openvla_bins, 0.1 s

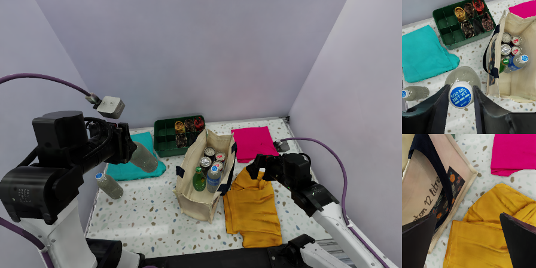R 231 132 745, -35 -33 88, 93 2 37, 85. L -207 29 516, 20 -33 92, 97 16 -16, 30. Camera 901, -2 -62 -78

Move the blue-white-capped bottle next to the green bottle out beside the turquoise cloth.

128 128 128 128 128 128 255 124 129 138 120 124 126 0
